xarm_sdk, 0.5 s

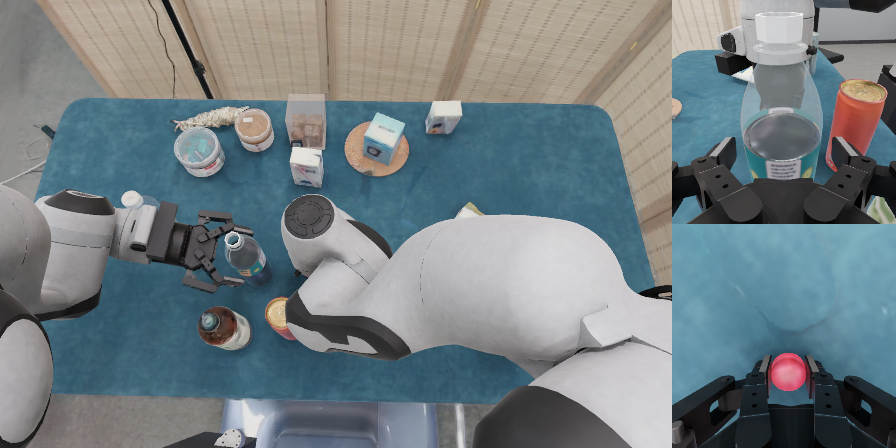R 433 37 19, 0 1 -100, -54 -84 0, 28. L 427 170 135, 0 -93 -38, -100 0 0, 85. Camera 235 -28 840, 36 5 -93, 10 -99 -1
right.set_servo_cartesian([433.1, 37.5, 19.2, -179.9, 0.4, -32.4])
right.set_gripper_position(283)
left.set_servo_cartesian([426.8, 169.9, 134.9, -179.5, -67.9, -90.5])
left.set_gripper_position(848)

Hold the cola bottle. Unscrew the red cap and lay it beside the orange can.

right.set_servo_cartesian([434.1, 36.6, 18.4, -180.3, 0.0, -31.9])
right.set_gripper_position(515)
left.set_servo_cartesian([425.7, 179.0, 134.8, -179.6, -67.8, -90.6])
left.set_gripper_position(847)
